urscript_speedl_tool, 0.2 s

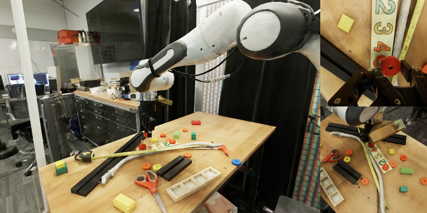R -71 312 730, -4 100 -2, 40 0 -92, 36. Camera 406, -1 24 97, 100 4 0

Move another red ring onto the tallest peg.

speedl(in_tool([-0.032, 0.000, 0.006, 0.01, -0.02, 0.01]), a=5)
rq_move(204)
